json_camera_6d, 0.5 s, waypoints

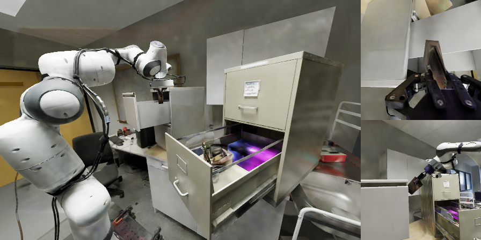R -152 -213 859, -13 44 89, -98 11 -19, 21. Camera 639, -5 -97 -24
{"arm": {"position": [-0.152, -0.213, 0.859], "rotation": [0.182, 0.890, -0.419, -0.975, 0.109, -0.193], "gripper": 0.021}}

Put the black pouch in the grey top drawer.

{"arm": {"position": [-0.260, -0.265, 0.939], "rotation": [0.391, 0.833, -0.391, -0.841, 0.152, -0.519], "gripper": 0.000}}
